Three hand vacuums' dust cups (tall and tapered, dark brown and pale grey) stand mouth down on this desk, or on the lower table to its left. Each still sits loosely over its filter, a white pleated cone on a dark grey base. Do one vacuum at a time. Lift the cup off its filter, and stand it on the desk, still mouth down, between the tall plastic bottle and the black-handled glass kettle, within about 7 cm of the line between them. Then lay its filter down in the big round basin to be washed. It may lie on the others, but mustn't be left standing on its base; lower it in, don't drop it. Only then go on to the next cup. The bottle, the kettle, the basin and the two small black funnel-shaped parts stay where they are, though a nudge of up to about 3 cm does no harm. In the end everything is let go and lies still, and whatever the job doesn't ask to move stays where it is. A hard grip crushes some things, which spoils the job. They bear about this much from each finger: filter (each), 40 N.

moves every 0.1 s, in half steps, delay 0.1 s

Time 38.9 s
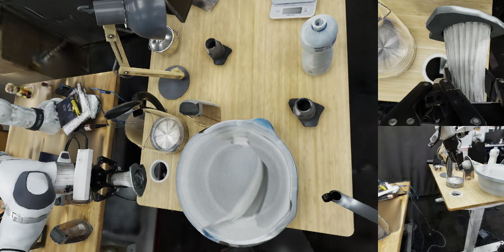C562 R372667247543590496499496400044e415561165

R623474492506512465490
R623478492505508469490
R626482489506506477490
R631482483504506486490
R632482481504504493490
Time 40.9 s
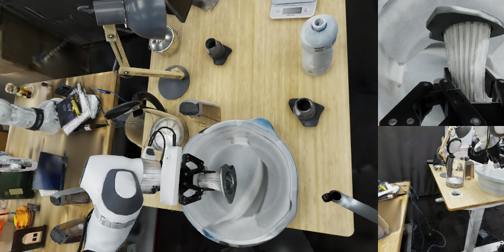C562 R446674247559580493492497400044e440553158

R593552491
R589560490
R586566493
R574578495
R563582495
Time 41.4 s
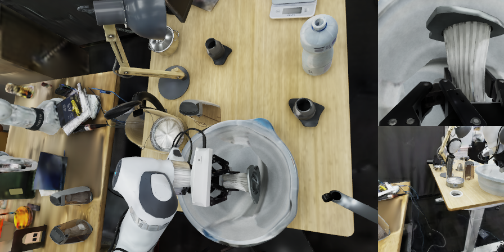C562 R461685247558581494492499400044e441554161

R551580495
R541568496
R530560495
R522550496
R517542495
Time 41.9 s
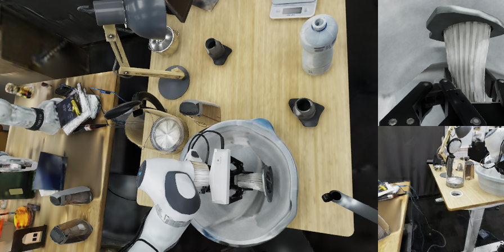C562 R466697247558581494494497400044e436557169

R515534495
R515524495
R515520495
R514520498
R514520498
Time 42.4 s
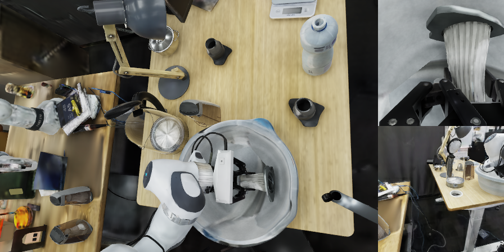C562 R466702246558581494494497400044e433559173

R514518498
R514514498
R512512498
R512508498504502501520
R512506498504502501520
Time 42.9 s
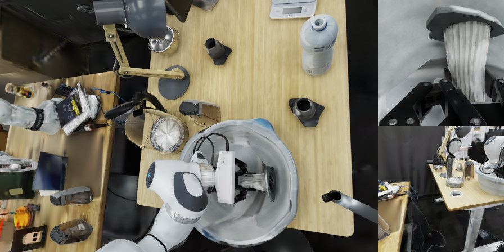C562 R466705246558581494494497400044e432560175

R512502498504502501520
R512502498504502501511
R510502499
R510502497
R510502497
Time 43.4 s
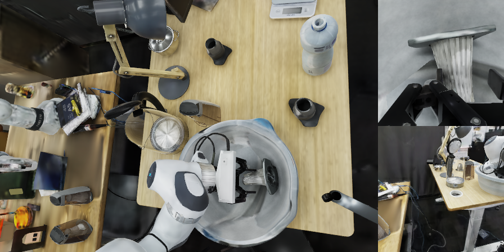C562 R467705247558581495494498400064e432560175

R505502494
R500502492
R496502493
R496500493
R496500495
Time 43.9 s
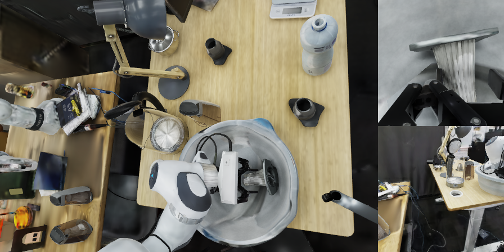C562 R468705246558581495493499400064e432560175

R499498496
hold
hold
hold
hold
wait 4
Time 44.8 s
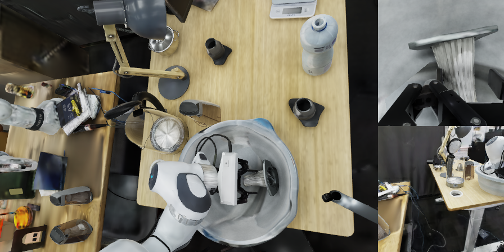C562 R468705246558581495493499400064e433560175

hold
hold
hold
R502464501
R502428501
R485392498
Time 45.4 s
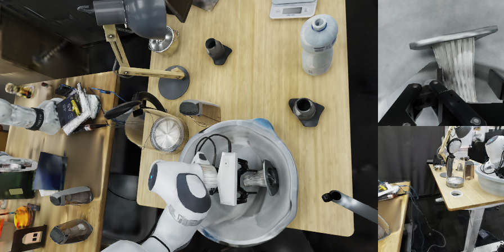C562 R468703246558582496493500400064e435558172

R467366493
R428370488499498502500
R397382483497498505500
R383414479495500510500
R384438476493500512500
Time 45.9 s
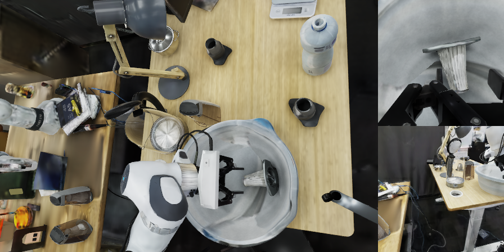C562 R457682246556583499493503400064e443553159

R394456480492500515500
R398466481492500515500
R399470483492500515500
R395472484492500515500
R392476482492500515500
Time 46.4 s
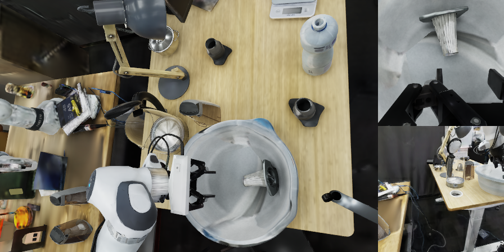C562 R439676244547588499493503400064e446552152

R390480483492500515500
R390482481492500515500
R390486481492500515500
R390488481492500515500
R388492482494500514500
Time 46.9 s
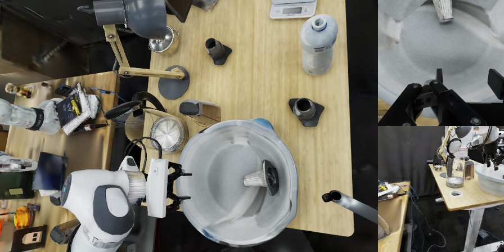C562 R421673243537593500494502400064e445551151

R388494482494500514500
R384498483494502514500
R382502483494502514500
R381508486494502514500
R379514488496502514500
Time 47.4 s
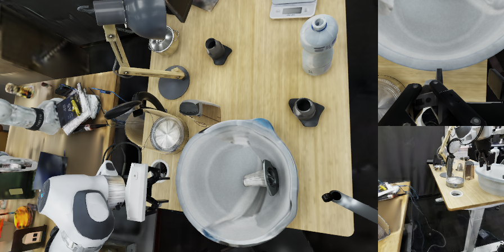C562 R403670239528596500495501400064e443551151

R378520491496502514500
R377524493496502516500
R375526494496504516500
R375526494496504516500
R374526492496502516525
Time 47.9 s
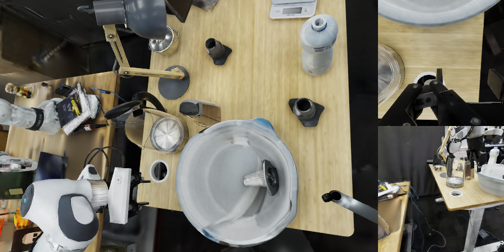C562 R385671237518598500494501400064e439552152

R372528491496502516525
R372530491496502516522
R372532491496502516512
R374532490496502514500
R374534490496502514500
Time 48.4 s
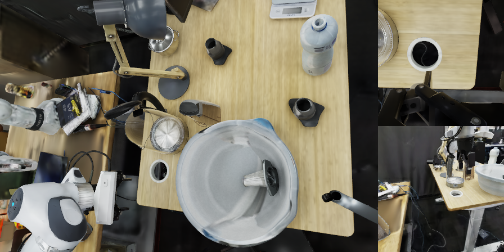C562 R367672236508600501494501400089e432553155

R371534489496502516500
R371536489496502516500
R373538486496502516500
R373538486496502516500
R372538484496502516500
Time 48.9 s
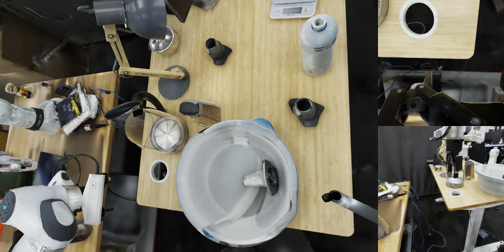C562 R348674234497600501494501400089e425555157

R372540484496502514500
R370540485496502514500
R370540485496502516500
R370542485496502516500
R371542482494502516500
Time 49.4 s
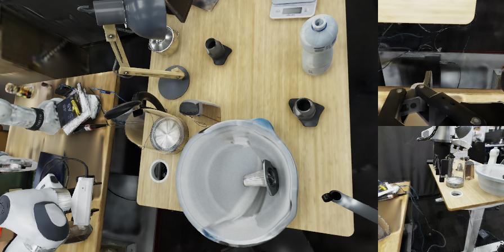C562 R330675232487599502494502400089e418558160

R371544482494502516500
R371544480494502516500
R371544480496500516500
R371544480496500516500
R370544479496500514500
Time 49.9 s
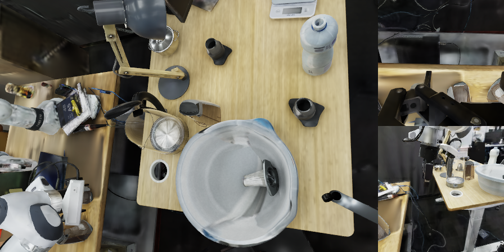C562 R311677230477597503494502400089e410563163

R368544479494502514500
R368546479494502516500
R368546479494502516500
R370548479494502516500
R370548477494502516500
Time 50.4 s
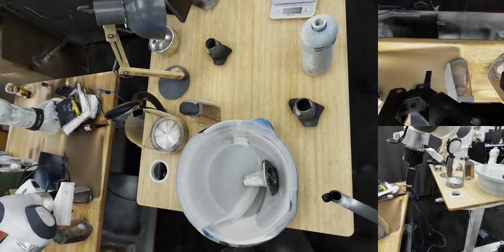C562 R292678229467594504494502400089e402569166

R370548477494500516500
R370548477494500516500
R370548477494500516500
R376550477494502516500
R399548478495502512500
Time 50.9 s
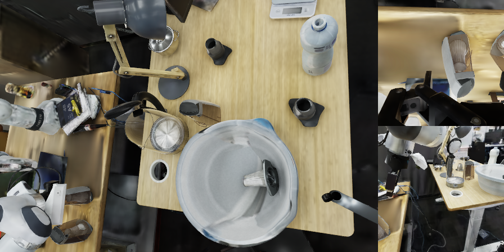C562 R274679227458591504495502400089e395576169

R410548477495502510500
R420546478494502508500
R424544477494502508500
R430544477493500506500
R439546477493500506500
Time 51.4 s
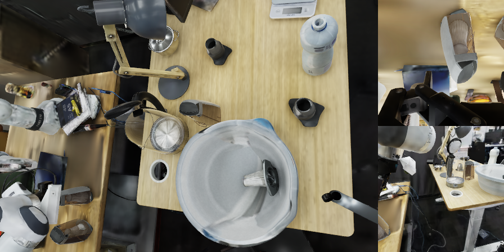C562 R264680227453588505494502400089e390582170

R445546477493500506500
R451546475493502504500
R453546475493502504500
R455546474495500504500
R455546474495500504500
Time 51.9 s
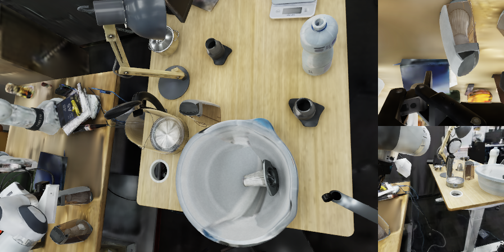C562 R259680227451587505494502400089e387586171

R461546474494500502500
R468546476494500502500
R474546476494500502500
R478544475494500500500
R478544475494500500500
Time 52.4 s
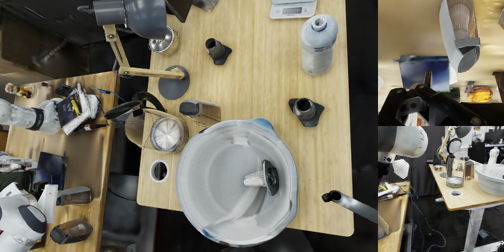C562 R256680227450586505494502400089e386588171

R480544475494500500500
R480540477
R485530486
R491514497
R497502503
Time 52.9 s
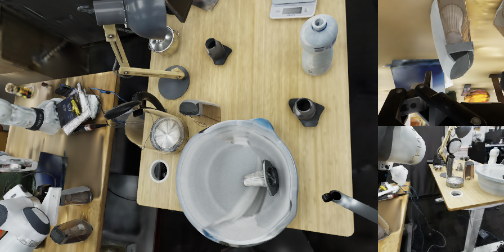C562 R254687223450587502494499400089e383591171

R502494506
R506492505
R507496504
R509498502
R508498500
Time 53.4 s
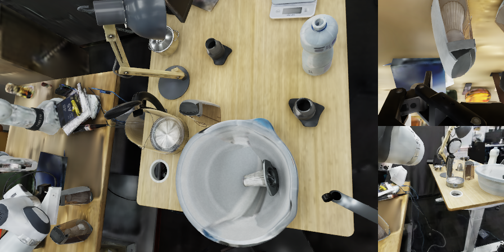C562 R253686224449586502494499400089e383592171

R508498498
R507498496
R507498496
R507498496
R505500496
R505502496
R491530497500504500500
R474554497500508500500
R460578499500510500500
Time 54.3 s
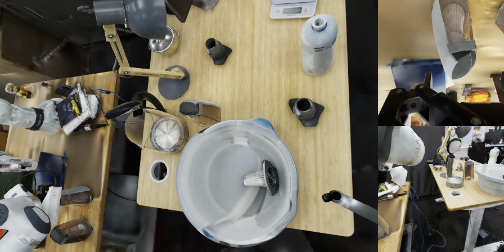C562 R253688224450587502494499400089e382594171

R445590506500510500500
R435594511501510502500
R436580517501508504500
R441564520501506504500
R454542520501506504460
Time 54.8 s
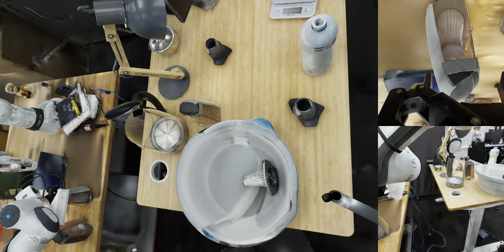C562 R248702222451587503492499400089e377603171

R464524519501506504460
R473514514501506502460
R479508513501506502460
R484510509500504500460
R486512508500504500460
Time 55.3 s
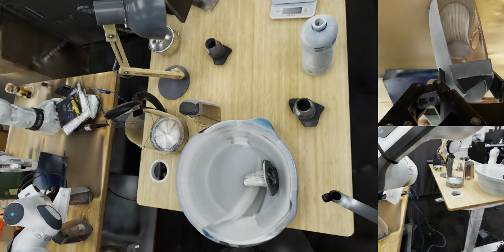C562 R245703224450586504491499400058e375608172

R488512508502504499460
R491512505500502500460
R495512504
R501512502
R504512501
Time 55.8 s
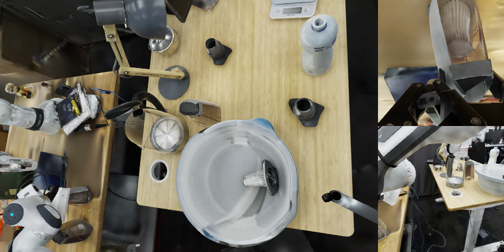C562 R243703225449586505489499401058e374611172

R506512500
R508492500
R508474500
R508430500
R508386500
R508342498
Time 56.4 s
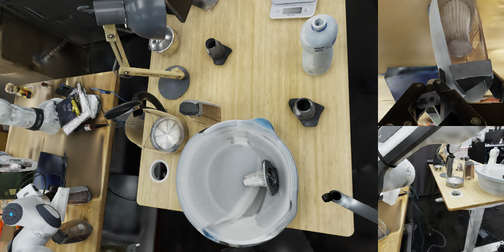C562 R242701225450586505489499401058e375609172

R510358497
R513350494
R516392491
R518428490
R518454490
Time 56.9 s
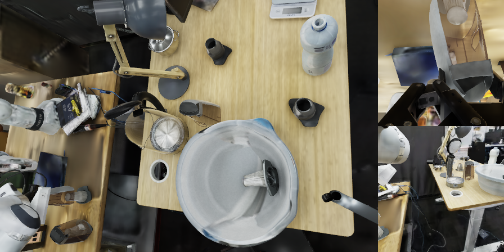C562 R241681226449586505489499401058e377602171

R518470490
R519472492
R517470493
R517470493
R516474491
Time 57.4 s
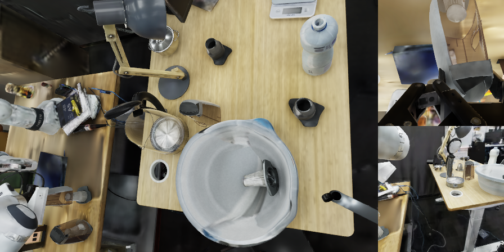C562 R242679226449586505489499401057e378600171

R514486492
R510496493
R505504496
R500508500
R496506501
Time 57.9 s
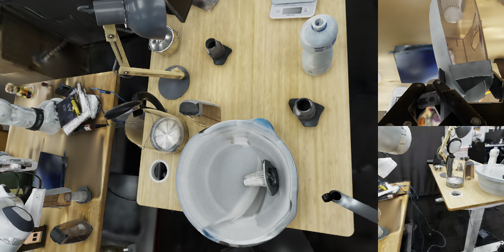C562 R244677224450587504489499401057e379596170

R494502502
R492500502
R492498502
R492498502
R492498502
R493498504
R493498504
R509488502
R527478498
R553464496
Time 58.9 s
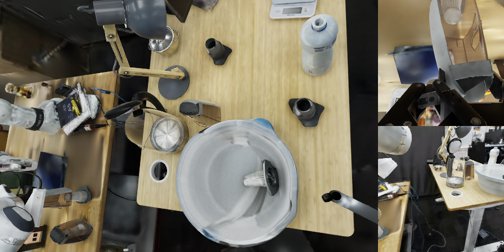C562 R244677224450587504489499401057e381594170

R579452491
R598446487
R612446483
R619450479
R620454474
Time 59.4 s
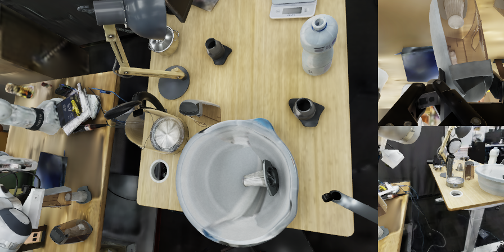C562 R256668226450587506488500401057e388583168

R621458472
R621460472
R620462474
R618462477
R617464479
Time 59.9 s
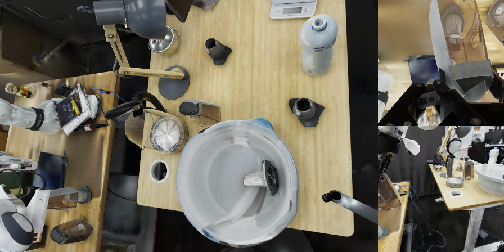C562 R274661225451587505488499401057e401569164

R615464480
R614464482
R614464484
R613466487
R612466489
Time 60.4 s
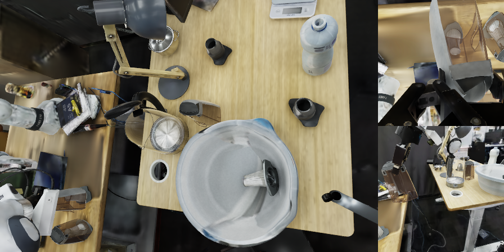C562 R292656226451587504488498401057e414560160

R612468489
R611468487
R612468489
R612468489
R612468491
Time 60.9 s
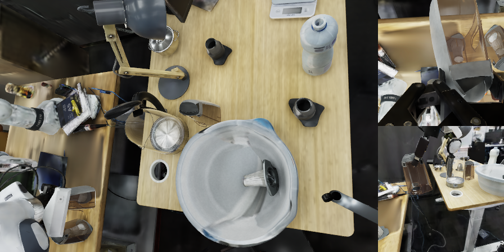C562 R310651229450586506487499401057e426555154

R611470494
R611470496
R610470496
R608472497500498500490
R606472499
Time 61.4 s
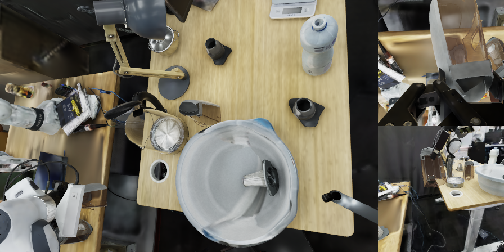C562 R329646232450587506487499401057e437552147

R604472500501500502490
R605472502501502502490
R606472504
R604472504500502500490
R604472506
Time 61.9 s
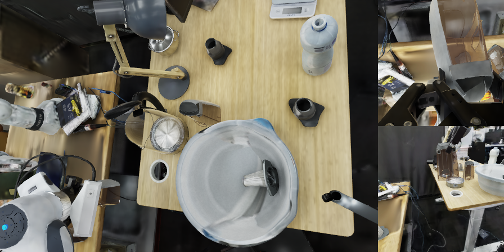C562 R346642235450586507483498401057e446551141

R603474511502500499490
R604476512504500499490
R605478514504502499490
R603478515
R603478515503500497490
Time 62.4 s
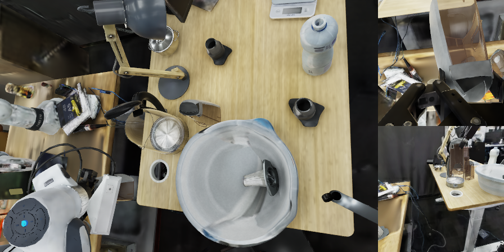C562 R364639241449586509479498402057e453551135

R601478517503500497490
R600478520503502497490
R599480522
R597480525503500497490
R596480527503500497490
